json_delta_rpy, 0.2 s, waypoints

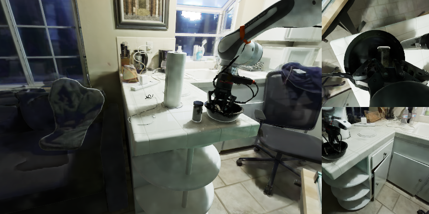R 515 -131 341, -3 33 -94, 81 56 17, 43. Camera 299 581 657, 57 -72 -40, -78 -63 2

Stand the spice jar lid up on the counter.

{"arm": {"position": {"x": 0.1, "y": -2.0, "z": 38.3}, "rotation": {"roll": -0.6, "pitch": -0.3, "yaw": 0.0}, "grip": 0.03}}
